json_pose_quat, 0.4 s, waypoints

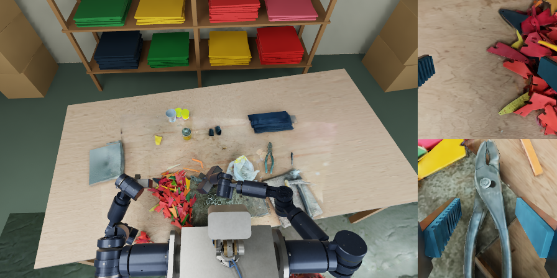R 456 112 35, 29 45 -84, 84 -55 0, 49. L 399 430 125, 29 1 -96, 0 -100 -1, 92. Camera -98 41 1363, 54 1 -84, -2 -100 -2
{"right": {"position": [0.456, 0.112, 0.035], "rotation": [0.134, -0.845, -0.455, -0.245], "gripper": 0.049}, "left": {"position": [0.399, 0.430, 0.125], "rotation": [0.004, -0.989, 0.001, -0.148], "gripper": 0.092}}

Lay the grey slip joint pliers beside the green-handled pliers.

{"right": {"position": [0.456, 0.112, 0.033], "rotation": [0.132, -0.845, -0.458, -0.242], "gripper": 0.048}, "left": {"position": [0.398, 0.430, 0.125], "rotation": [0.005, -0.989, 0.000, -0.147]}}
